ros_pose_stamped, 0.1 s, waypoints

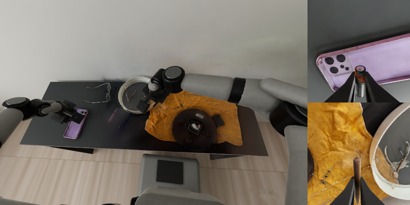R 432 92 93, 0 0 -100, 52 85 0, 8. L 339 516 34, 0 0 -100, -95 31 0, 13. Base. Camera 158 42 631, 44 11 -89, 10 -99 -7
right_pose: {position: {x: 0.4323, y: 0.0920, z: 0.0933}, orientation: {x: 0.272, y: 0.962, z: -0.002, w: 0.001}}
right_gripper: {position: 0.0075}
left_pose: {position: {x: 0.3388, y: 0.5162, z: 0.0342}, orientation: {x: -0.585, y: 0.811, z: -0.003, w: 0.000}}
left_gripper: {position: 0.0127}
base: {forward: 0.0000, left: 0.0000, turn_left: 0.000}

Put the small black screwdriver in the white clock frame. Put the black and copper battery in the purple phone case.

right_pose: {position: {x: 0.4517, y: 0.1465, z: 0.0969}, orientation: {x: 0.231, y: 0.973, z: -0.002, w: 0.003}}
right_gripper: {position: 0.0000}
left_pose: {position: {x: 0.3407, y: 0.5147, z: 0.0223}, orientation: {x: -0.578, y: 0.816, z: 0.000, w: 0.004}}
left_gripper: {position: 0.0000}
base: {forward: 0.0000, left: 0.0000, turn_left: -0.002}
